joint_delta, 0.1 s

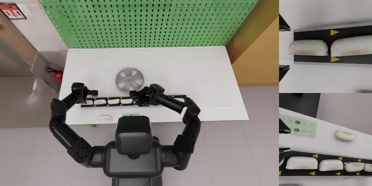R joints -58 -31 80 -94 -18 37 53, 430 7 203, -9 49 -87, 98 19 0, 24. L joints -79 51 -118 -69 7 21 -55, 487 466 134, 0 21 -98, -100 0 0, 63. Camera -23 -20 1427, 40 -1 -92, 0 -100 1

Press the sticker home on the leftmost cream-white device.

done
